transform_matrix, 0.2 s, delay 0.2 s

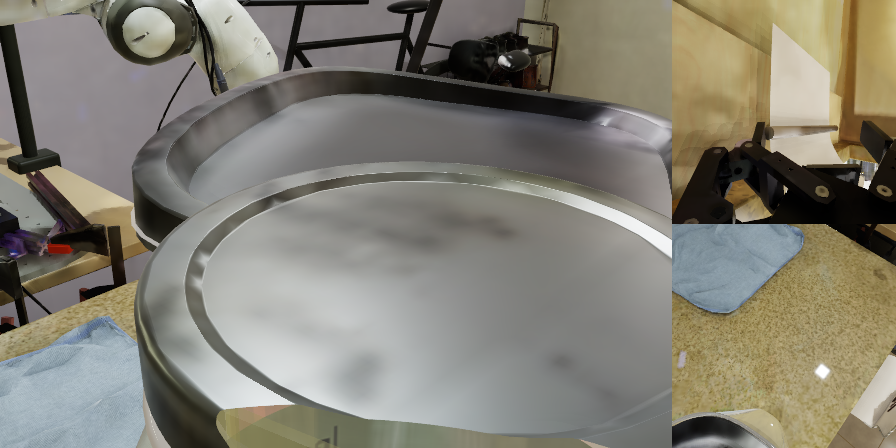R 470 453 -95, 75 -54 -37, 55 83 -10, 88. Camera 1087 -305 530, -62 66 -42, 73 68 0
matrix: -0.364 0.548 0.753 0.470 0.130 0.831 -0.541 0.453 -0.922 -0.100 -0.374 -0.095; gripper: 0.088

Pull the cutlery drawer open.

matrix: -0.581 0.409 0.703 0.467 0.191 0.909 -0.371 0.557 -0.791 -0.081 -0.606 -0.104
